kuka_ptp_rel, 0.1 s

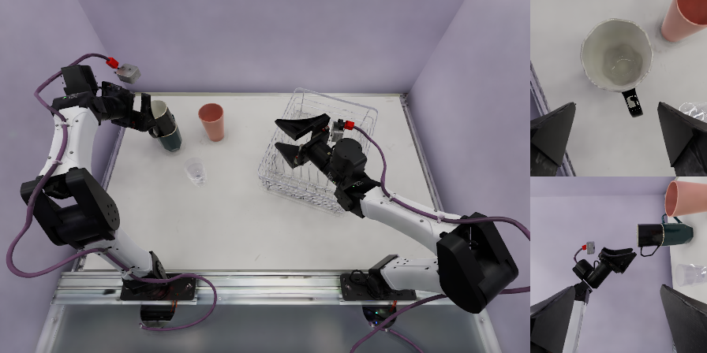R joints 32 76 38 37 -4 90, 334 -32 284, 80 60 -2, -2 -1 -100, 87. L joints 18 99 90 -39 28 28, 443 378 223, 71 -27 -66, -36 -93 0, 87. Camera -111 12 855, 49 0 -87, 0 -100 0

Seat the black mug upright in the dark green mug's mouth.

R: GRIP(88.2)
L: PTP_REL {A1 0.00, A2 0.01, A3 0.18, A4 -0.22, A5 0.03, A6 -0.02}
L: GRIP(88.4)
